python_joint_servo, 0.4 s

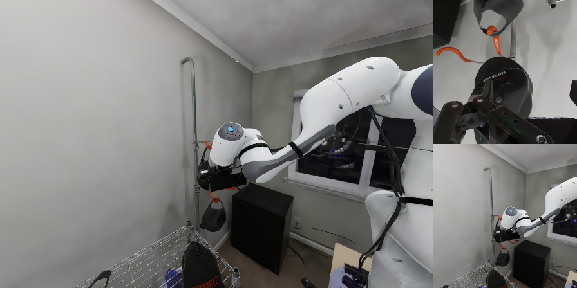R joints 22 -6 0 -129 -56 138 87, 586 142 359, 60 -35 -72, 45 89 -6, 87. Camera 139 564 633, 70 -70 -16, -71 -71 0
arm.servo_j([0.392, -0.106, 0.006, -2.256, -0.981, 2.402, 1.524])
arm.gripper.move(0.087)

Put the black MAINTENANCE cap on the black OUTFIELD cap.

arm.servo_j([0.356, 0.011, 0.066, -2.112, -1.567, 2.104, 2.115])
